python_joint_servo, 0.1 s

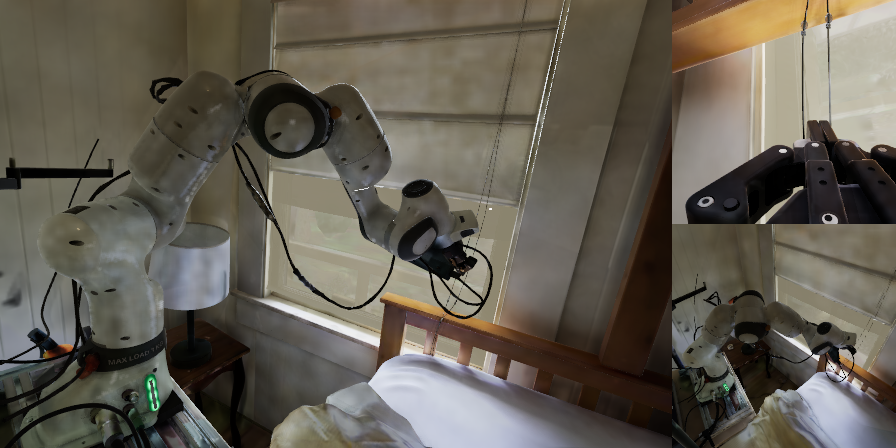R joints -54 35 30 -108 -17 184 -5, 725 -324 255, 72 -14 -68, 22 98 2, 4. Camera -177 -613 568, 74 63 -23, 66 -75 9
arm.servo_j([-0.949, 0.606, 0.520, -1.889, -0.301, 3.216, -0.080])
arm.gripper.move(0.004)

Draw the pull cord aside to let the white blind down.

arm.servo_j([-0.915, 0.627, 0.508, -1.867, -0.320, 3.231, -0.097])
arm.gripper.move(0.000)
